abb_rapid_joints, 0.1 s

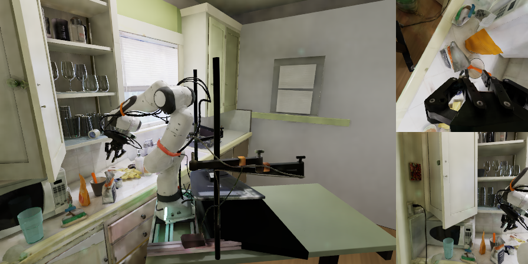R joints -39 -30 -2 -156 34 136 37, 364 -217 259, 42 15 -89, 90 -21 39, 35. Camera -94 1001 715, -7 -97 -23, -100 8 0
MoveAbsJ [-39.0,-30.0,-1.7,-155.8,34.0,135.8,37.0], vmax, fine, tool0;
g_MoveTo 34.9;

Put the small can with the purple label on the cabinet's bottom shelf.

MoveAbsJ [-41.9,-25.5,-2.7,-152.5,36.8,134.8,39.2], vmax, fine, tool0;
g_MoveTo 35.1;
